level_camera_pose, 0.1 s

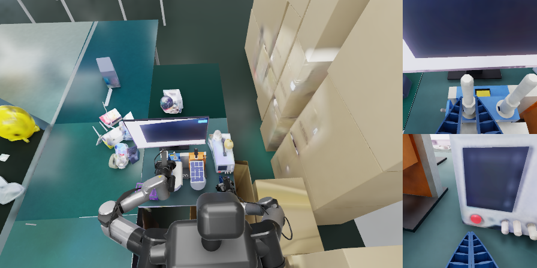R 131 1427 581, -30 34 89, 95 1 32, 0. L -217 1202 618, -5 47 88, 100 1 6, 15. Camera 1450, 0 83 55, 100 0 0
R533857395470534589595501532000 L446800405495547588600501506015

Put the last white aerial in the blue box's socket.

R533857395470534589595500532000 L446801405495547588600501506000
